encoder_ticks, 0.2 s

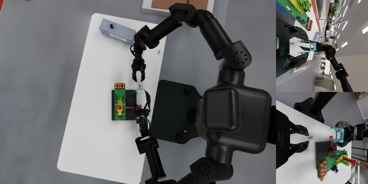R joints -82 -53 116 -85 -41 -8 49, 398 -146 44, -16 64 -75, 98 20 -4, 26. L joints -38 48 -85 -99 52 -25 -15, 369 -63 143, 30 -95 -3, -94 -30 18, 57. Camera 368 57 1193, 2 -11 -99, -98 -22 1
1121,1443,3369,1084,1585,1957,2606,26,1620,2598,1084,923,2644,1766,1875,57

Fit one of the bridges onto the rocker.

1121,1458,3375,1114,1634,1904,2621,25,1620,2598,1085,923,2644,1766,1875,16
